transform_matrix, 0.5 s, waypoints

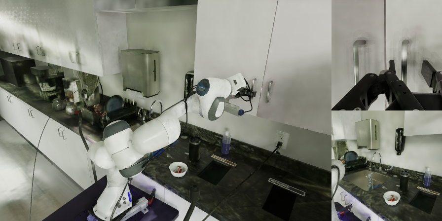R 446 -532 736, 91 -34 -23, 36 93 2, 44. Camera -609 -746 1048, 76 52 -38, 57 -82 0
matrix: -0.205 0.358 0.911 0.446 0.100 0.933 -0.345 -0.532 -0.974 0.020 -0.227 0.736; gripper: 0.044

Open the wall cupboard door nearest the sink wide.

matrix: -0.200 0.398 0.895 0.443 0.093 0.917 -0.387 -0.539 -0.975 0.006 -0.220 0.746; gripper: 0.000
